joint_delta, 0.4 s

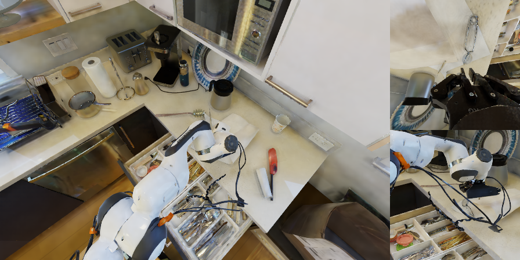R joints 10 34 -8 -84 49 129 -87, 774 157 97, 27 55 -79, -89 45 1, 20. Camera 329 -133 991, 41 35 -84, 65 -76 0

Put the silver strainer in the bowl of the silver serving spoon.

R472462505437509481434517
